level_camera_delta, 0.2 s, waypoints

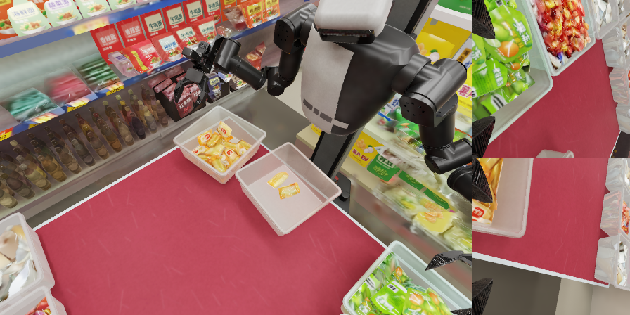R -218 712 811, -40 61 -68, -86 1 52, 90. L 514 715 116, -80 58 -14, -18 -1 98, 92. Camera 928, 0 79 61, 100 0 0

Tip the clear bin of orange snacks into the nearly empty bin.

R511522495505507485460
